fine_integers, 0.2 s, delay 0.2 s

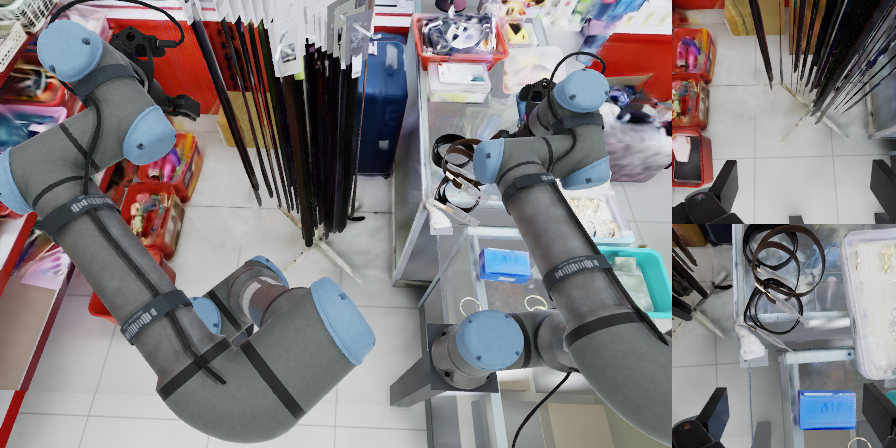R 438 -409 467, 33 -6 -94, -4 -100 5, 87. L 378 361 620, 47 -2 -88, -2 -100 1, 87. Camera -192 6 1241, 47 1 -88, 4 -100 0
43767,-40881,46740,30405,-449,5152,8704,37835,36069,61969,30360,-298,7623,8731

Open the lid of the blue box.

39845,-49332,24077,30677,-690,1430,8704,37836,36069,61969,30360,-298,7623,8731
